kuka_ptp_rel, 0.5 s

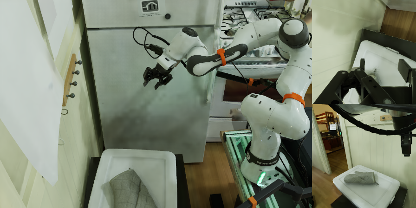R joints 45 -57 -89 -133 -65 143 -106, 445 -385 537, 51 -6 -86, -85 -18 -49, 62. Camera 508 821 1460, -6 -76 -65, -100 8 0

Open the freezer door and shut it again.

PTP_REL {A1 -25.00, A2 -3.11, A3 19.90, A4 -5.07, A5 -20.63, A6 -13.35, A7 6.76}
GRIP(62.3)
